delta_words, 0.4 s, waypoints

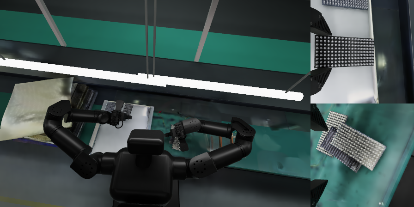R 164 1168 445, 0 95 31, -97 7 -24, 94. L -211 1192 596, 7 89 45, 98 2 -21, 67. Camera 1260, 2 86 51, 100 -2 0

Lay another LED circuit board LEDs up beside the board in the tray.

R right 13 down 13 near 34 tipnear 3 cw 23 tipleft 4 close 1 L left 32 down 6 away 14 tipnear 2 ccw 3 tipright 1 close 11
